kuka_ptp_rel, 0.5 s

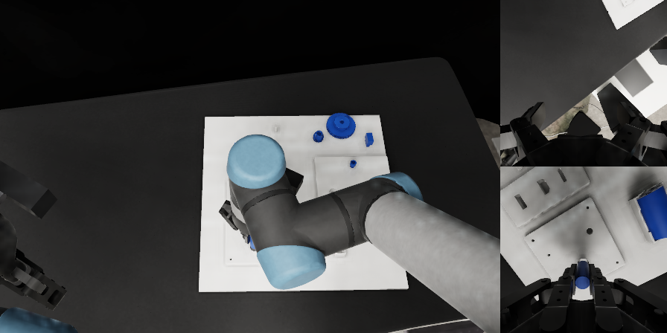R joints -172 -79 127 -137 -90 49, 418 -52 60, 0 0 -100, -65 -76 0, 15. L joints -204 -117 116 -90 -91 18, 330 249 317, 0 -2 -100, -66 -75 1, 85. Camera 116 16 900, 47 -9 -88, -20 -98 0

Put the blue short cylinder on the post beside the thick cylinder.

R: PTP_REL {A1 0.03, A2 0.59, A3 0.35, A4 -0.87, A5 0.01, A6 0.00}
R: GRIP(0.3)
